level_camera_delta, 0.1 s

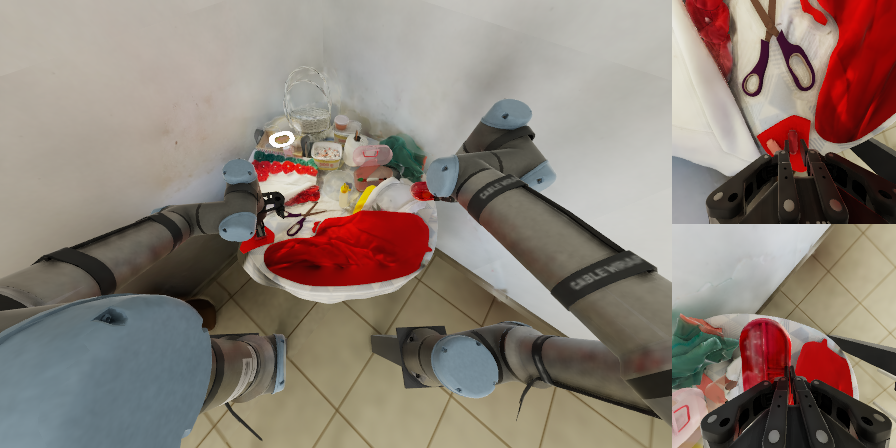R 358 571 399, 1 100 4, 6 4 -100, 5. L -259 707 333, -11 99 -5, 37 0 -93, 21. Camera 762, 2 89 46, 100 -3 0

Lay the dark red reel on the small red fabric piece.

R500500500500500500495 L503451501501500500524
